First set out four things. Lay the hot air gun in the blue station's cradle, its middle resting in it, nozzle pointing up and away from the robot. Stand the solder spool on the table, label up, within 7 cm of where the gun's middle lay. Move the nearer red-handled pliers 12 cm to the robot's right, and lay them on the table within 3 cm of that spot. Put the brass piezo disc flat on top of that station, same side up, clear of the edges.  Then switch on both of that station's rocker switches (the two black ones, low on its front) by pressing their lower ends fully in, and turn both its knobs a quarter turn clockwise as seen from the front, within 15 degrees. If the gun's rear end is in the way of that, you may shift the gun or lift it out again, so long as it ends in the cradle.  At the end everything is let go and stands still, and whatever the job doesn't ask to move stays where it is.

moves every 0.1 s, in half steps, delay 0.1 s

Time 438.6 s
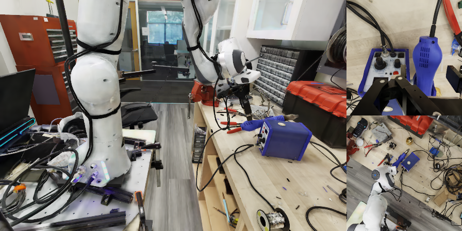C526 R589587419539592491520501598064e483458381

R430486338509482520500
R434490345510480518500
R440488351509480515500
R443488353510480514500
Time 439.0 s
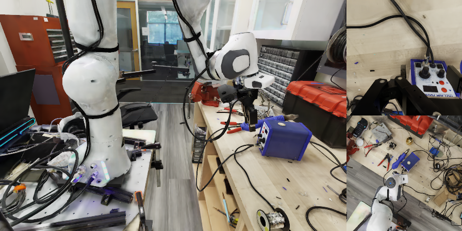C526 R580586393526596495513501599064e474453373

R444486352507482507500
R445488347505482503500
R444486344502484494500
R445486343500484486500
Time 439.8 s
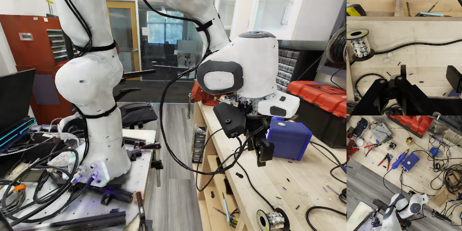C526 R565587347527596504498496600064e464450365

R461490348492486471500
R466492358491488473500
R487510390489490479500
R507530414491492485500
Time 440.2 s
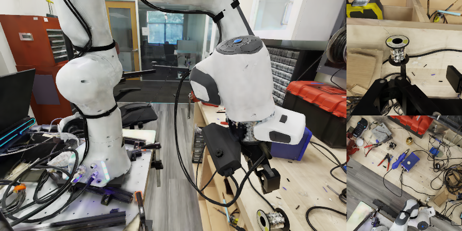C526 R558587325538592506492497600064e463450361

R520540449493494493500
R527546468492496497500
R525536475493498500500
R518522478
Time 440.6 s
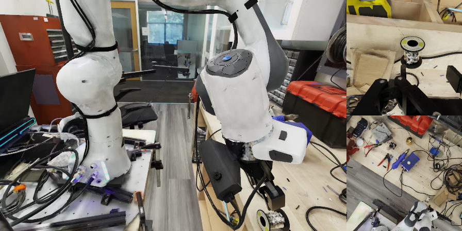C526 R558591320542591506489498599064e469451361

R513510480
R509502482
R506500483
R505498484
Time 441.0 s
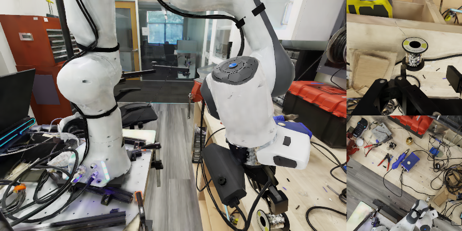C526 R560593319541591505489499599064e473452361

R502500485
R500502486
R499502487
R496500491
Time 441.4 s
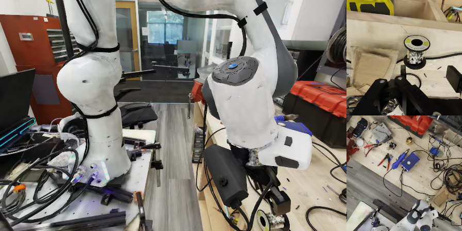C526 R561593318542591505488500599064e473453361

R497500493
hold
hold
hold
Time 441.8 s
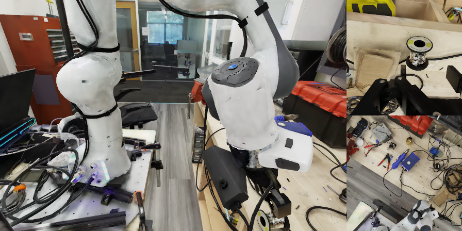C526 R560593317542591504489500599064e474453361

hold
hold
hold
R506518502
R514534500
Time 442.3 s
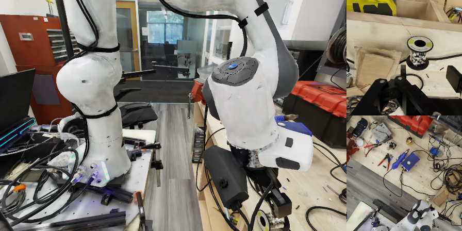C526 R560593317542591504489501599064e475453361

R527560498
R538580496499502502500
R541584495
R541582495
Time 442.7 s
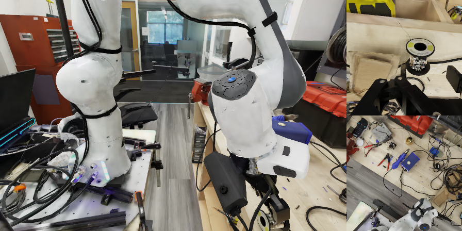C526 R563600318543590503490501600064e481456361

R538568496
R535554496
R530538498
R527526498505498496500
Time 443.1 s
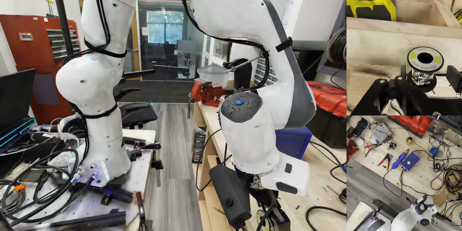C526 R566610318541591501491503600064e492462362

R520514498505498496500
R517506499505498496500
R513500501505498496500
R512498503505496496500
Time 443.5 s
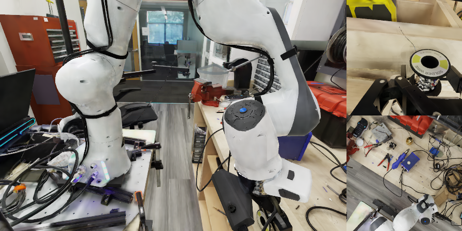C526 R568613317540591501491503600064e496465362

R511496505505496496500
R510498504505498496500
R508498503
R504498500
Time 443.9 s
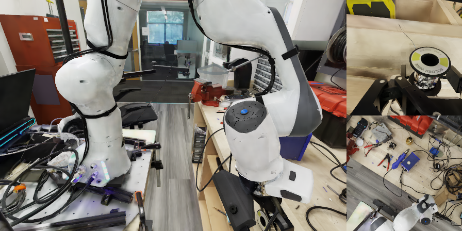C526 R569613317541591503490501600064e496465361

hold
hold
hold
hold
